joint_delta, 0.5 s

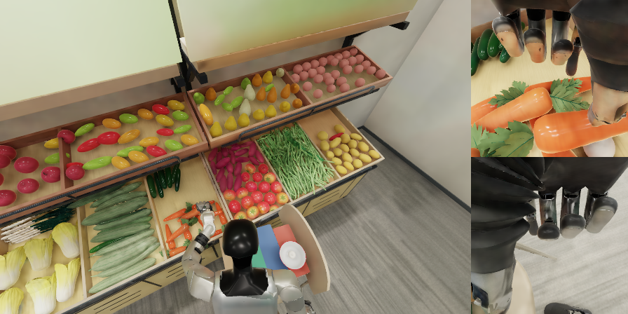R joints 0 -12 -14 47 -4 -1 -5, -48 -278 147, 27 54 -80, -2 83 56, 72, tips -17 -65 142, -16 -158 135, 5 -90 98, 16 -92 90, 31 -99 81. L joints -66 39 -34 16 62 43 -38, 379 197 351, -4 9 -99, 94 34 -1, 51, tips -20 75 139, -19 141 134, -3 95 93, 11 100 86, 25 101 78. Camera -73 7 1411, 63 1 -78, -3 -100 -3

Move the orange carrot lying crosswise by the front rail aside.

L495414526715452422686505t500501500i500499500
